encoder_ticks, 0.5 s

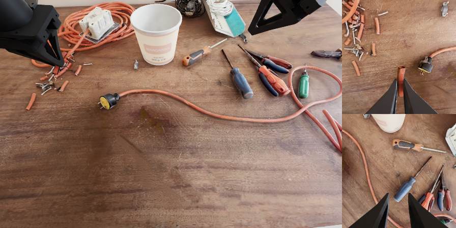R joints -104 51 92 -122 -101 -23 68, 502 -139 179, 28 32 -91, 75 -67 0, 28. L joints 95 -59 -90 129 91 64 -87, 465 255 126, 13 -2 -99, -11 -99 0, 9. Torso joints 140. Base. Camera 219 26 340, 50 -1 -87, 0 -100 0
865,2629,3098,655,901,1784,2818,28,3134,1379,1027,3519,3089,2777,1063,9,140,0,0,2048

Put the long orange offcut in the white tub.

865,2629,3098,655,901,1784,2818,30,3184,1513,993,3423,3168,2788,1129,0,140,0,0,2048
